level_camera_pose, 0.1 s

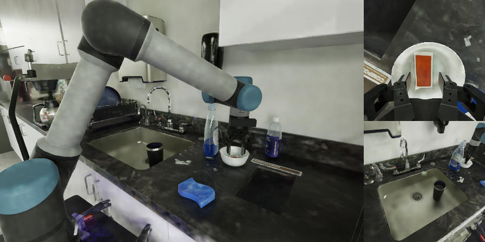R 220 326 690, -2 100 0, -100 -2 9, 46. Camera 382, -1 27 96, 100 2 0
R555581422498600500400498509046

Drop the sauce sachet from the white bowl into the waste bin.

R555589422497600500400497509046
